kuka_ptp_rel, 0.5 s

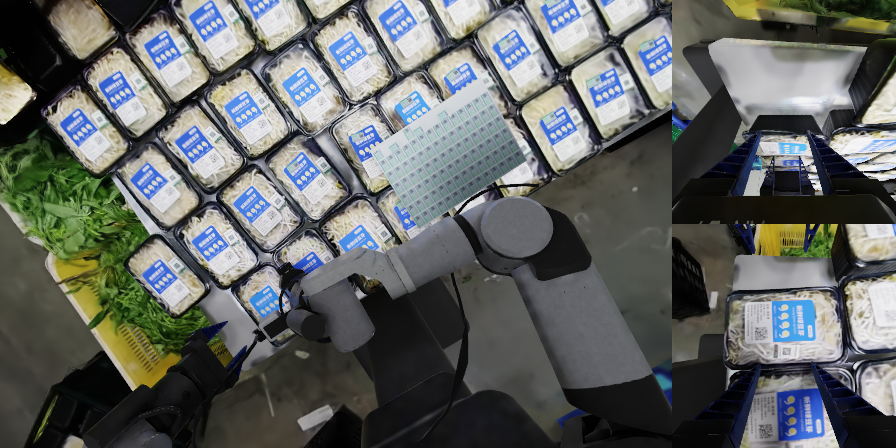R joints -67 -27 73 -101 -62 62 -96, 276 104 80, -2 48 -88, 100 4 0, 72. L joints -4 70 -12 -114 85 72 -26, 264 270 97, 1 -35 -94, 100 4 0, 70. Camera 428 -110 828, -10 7 -99, -54 -84 0

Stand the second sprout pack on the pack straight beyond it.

R: PTP_REL {A1 -0.93, A2 2.85, A3 -0.06, A4 2.29, A5 0.23, A6 0.49, A7 0.65}
R: GRIP(71.8)
L: PTP_REL {A1 -0.59, A2 -1.47, A3 -1.68, A4 0.92, A5 -1.78, A6 -0.58, A7 0.12}
L: GRIP(69.5)
